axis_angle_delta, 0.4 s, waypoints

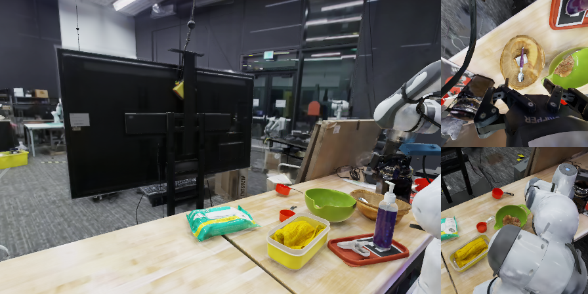R 262 -421 168, 18 -9 -98, 49 87 1, 89. Camera -20 613 429, 79 -59 -18, -60 -80 3

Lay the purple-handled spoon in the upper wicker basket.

done
